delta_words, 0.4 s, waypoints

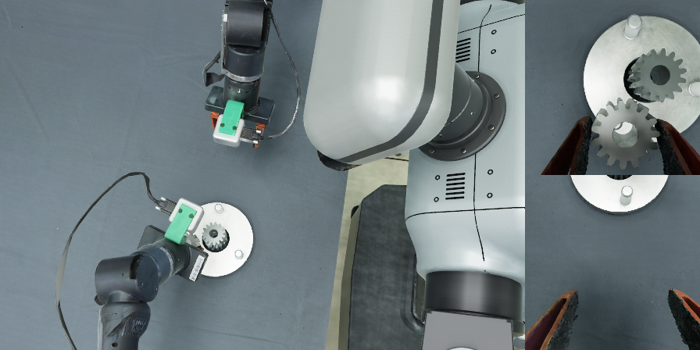R -42 879 356, -11 91 -41, -97 0 26, 60. L -131 920 168, 19 91 37, 90 -2 -44, 42. Camera 991, 0 95 31, 100 0 0

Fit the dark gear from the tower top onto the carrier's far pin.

R right 0 tipaway 0 L left 4 down 9 away 1 tipaway 0 close 13
